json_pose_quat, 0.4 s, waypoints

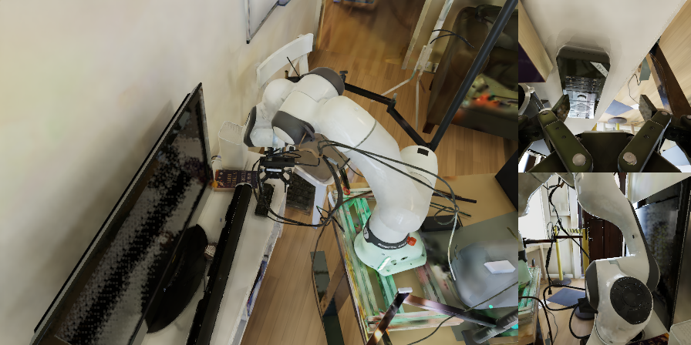R 346 290 41, -52 6 -85, -12 -99 0, 89. Camera -472 417 1223, 62 -5 -79, -8 -100 0
{"arm": {"position": [0.346, 0.290, 0.041], "rotation": [0.017, -0.960, 0.059, 0.273], "gripper": 0.089}}

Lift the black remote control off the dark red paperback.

{"arm": {"position": [0.355, 0.308, 0.056], "rotation": [0.039, -0.954, 0.152, 0.256]}}
